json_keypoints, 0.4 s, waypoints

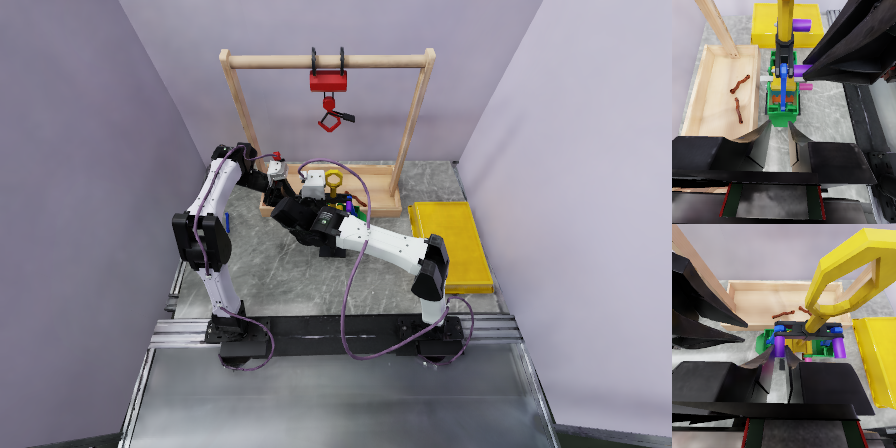R 304 53 286, 93 -5 -37, -4 -100 3, 16. L 351 131 252, -7 -91 -40, -100 6 3, 28. Camera -184 0 968, 53 -1 -85, -1 -100 0
{"right": {"points": [192.2, 59.9, 330.0, 304.4, 71.2, 285.3, 302.8, 35.7, 286.5]}, "left": {"points": [359.4, 240.1, 300.0, 327.2, 132.0, 252.3, 375.3, 129.0, 251.0]}}

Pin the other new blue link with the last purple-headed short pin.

{"right": {"points": [193.3, 64.2, 342.2, 306.6, 66.9, 301.4, 305.3, 47.0, 301.4]}, "left": {"points": [359.2, 239.9, 300.3, 326.9, 131.9, 252.5, 375.3, 128.8, 251.3]}}
